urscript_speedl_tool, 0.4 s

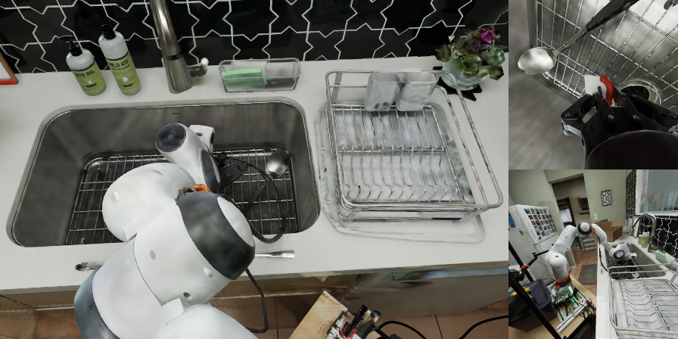R -125 920 552, 16 94 29, -83 29 -48, 29. Camera 995, -1 85 53, 100 1 0

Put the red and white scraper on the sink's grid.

speedl(in_tool([0.032, 0.017, 0.037, -0.01, 0.06, -0.01]), a=5)
rq_move(204)
